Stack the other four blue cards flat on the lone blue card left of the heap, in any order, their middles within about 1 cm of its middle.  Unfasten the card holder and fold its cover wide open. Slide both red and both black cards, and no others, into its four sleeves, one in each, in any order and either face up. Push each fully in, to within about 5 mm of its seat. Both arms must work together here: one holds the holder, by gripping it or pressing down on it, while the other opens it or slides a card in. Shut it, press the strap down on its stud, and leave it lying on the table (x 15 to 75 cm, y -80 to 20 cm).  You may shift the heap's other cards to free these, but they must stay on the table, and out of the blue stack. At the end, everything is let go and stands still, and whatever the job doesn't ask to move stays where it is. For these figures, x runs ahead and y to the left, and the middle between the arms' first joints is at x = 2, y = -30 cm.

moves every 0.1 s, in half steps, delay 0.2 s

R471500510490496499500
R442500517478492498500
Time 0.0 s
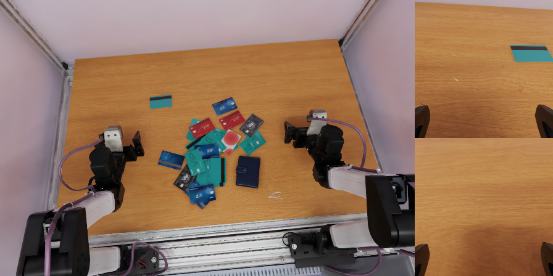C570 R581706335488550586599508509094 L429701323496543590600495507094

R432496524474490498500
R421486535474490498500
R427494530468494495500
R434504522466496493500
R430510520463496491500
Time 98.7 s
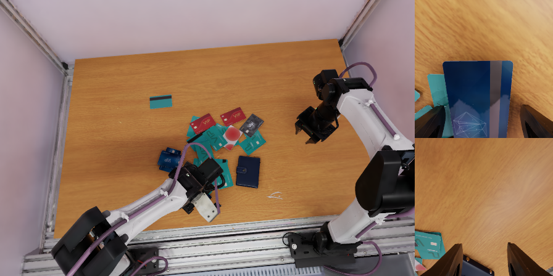C570 R579697317488599488564499423038 L491715274504600505430506429067

L500518498
L498516498
L498514498
L498508498
L498510498
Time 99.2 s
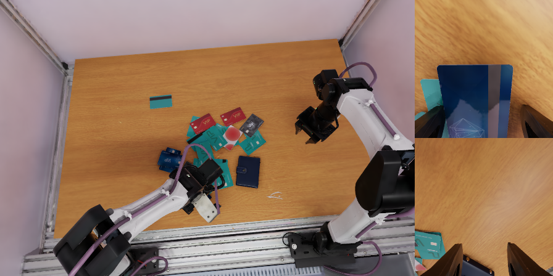C570 R579697317488599488564499423038 L490717273503600505430506429067

L498510498
L498508498
L498510498
L498510498
L498510498
L498510498
L498510498
L498510498
L498508498498500502495
L498510498498500502495
L498510498498500502494
L500508498498500500494
L500508500498500500494
L500508500498500500494
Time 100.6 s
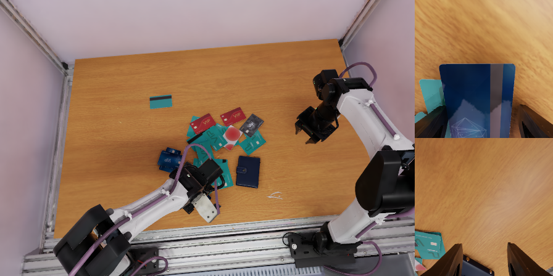C570 R579697317488599488564499423038 L490717273503600504430505429060

L500508498498500500494
L500508498498500500494
L498508498498500502494
L498508498498500502495
L498508498498500502495
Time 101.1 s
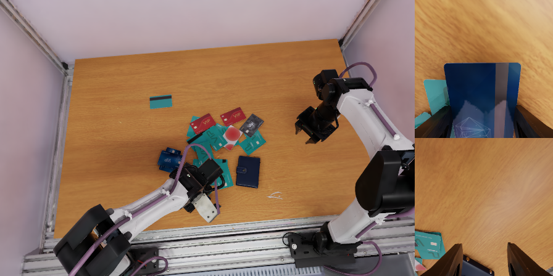C570 R579697317488599488564499423038 L490717273503600504430505429053

L498494498498500502507
L498480498
L498462498
L500446500
L500432500
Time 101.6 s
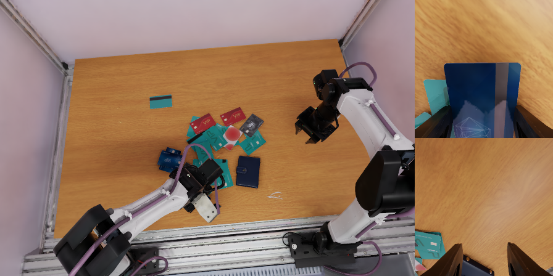C570 R579697317488599488564499423038 L490716273503600504430505429053

L502422502
L502432500
L500446500
L498462498
L500468498
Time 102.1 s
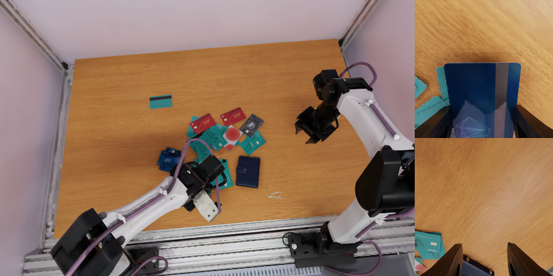C570 R579697317488599488564499423038 L490710273502600503430503429053

L502468502
L504468502504500494500
L506470504504498494500
L506478504
L504490502
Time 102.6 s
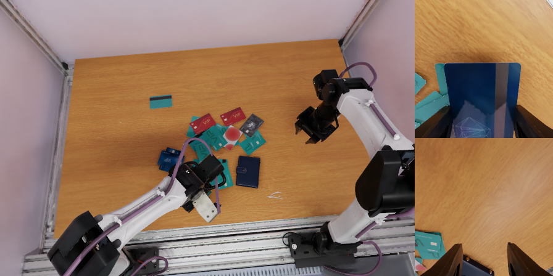C570 R579697317488599488564499423038 L490708273502600503430503429053

hold
L498504498
L500504498
hold
hold
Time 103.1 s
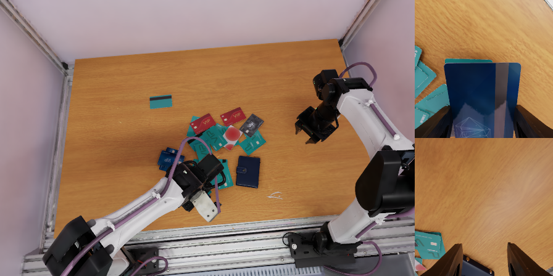C570 R579697317488599488564499423038 L490705273503600504430505429053

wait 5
L480496522498490500500
L462488545496480500500
L451482558496474498500
L442484569496472498500
L442492565494476497500
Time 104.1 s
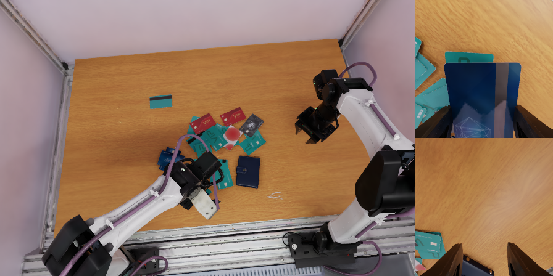C570 R579697317488599488564499423038 L487704278504600505437506423053

L440498565492478499500
L458502547492486499500
L458500549494486497500
L458500549494486497500
L451500558494482497500
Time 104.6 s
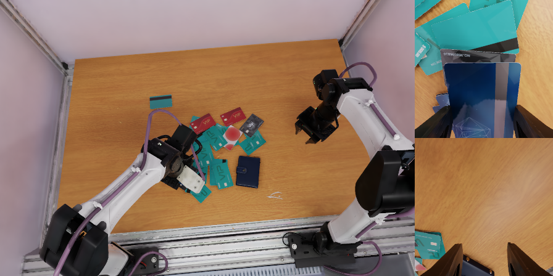C570 R579697317488599488564499423038 L476703290504600504452505413053

L453502552494484497500
L462508541494488497500
L472512528494490497500
L478514526494492497500
L480514524496492496500
